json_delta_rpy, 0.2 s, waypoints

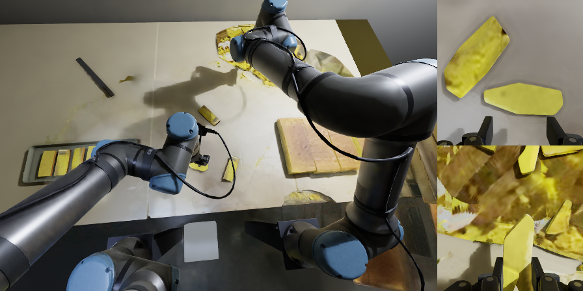R 831 -229 110, 28 -2 -96, -45 -88 -12, 30. L 330 81 67, 0 0 -100, -29 -96 0, 57. Camera 130 20 765, 36 -7 -93, -8 -100 4

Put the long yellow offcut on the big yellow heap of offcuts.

{"right": {"position": {"x": 52.9, "y": -58.9, "z": -0.1}, "rotation": {"roll": -1.8, "pitch": -2.5, "yaw": 4.0}, "grip": 0.00}, "left": {"position": {"x": -9.2, "y": -55.3, "z": -1.9}, "rotation": {"roll": 0.0, "pitch": 0.0, "yaw": -2.5}}}
